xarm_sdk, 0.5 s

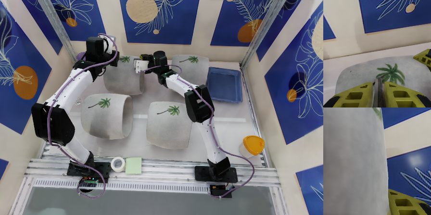R 576 93 199, 69 69 -21, 42 -15 90, 11. L 497 207 305, 87 -17 -47, -20 -98 -1, 10. Camera -180 -42 930, 51 1 -86, 3 -100 1
right.set_servo_cartesian([575.6, 93.2, 198.9, 103.1, -23.0, 130.0])
right.set_gripper_position(102)
left.set_servo_cartesian([496.7, 207.3, 304.7, -178.2, -62.0, -12.9])
left.set_gripper_position(94)

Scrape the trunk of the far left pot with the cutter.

right.set_servo_cartesian([575.8, 93.0, 198.9, 103.1, -23.0, 130.0])
right.set_gripper_position(0)
left.set_servo_cartesian([480.1, 228.9, 297.4, -179.1, -59.7, -9.9])
left.set_gripper_position(0)
